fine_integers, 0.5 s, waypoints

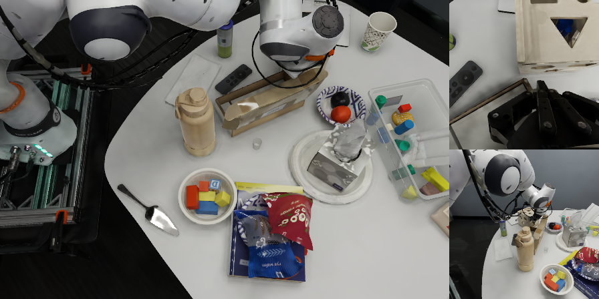R 730 186 89, 5 42 -91, 99 -12 0, 0. Camera 468 -476 909, 3 43 -90, 100 -6 0
73005,18591,8885,-21046,-18724,-4688,0

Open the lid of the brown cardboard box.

72832,18684,8783,-21100,-18570,-4677,4
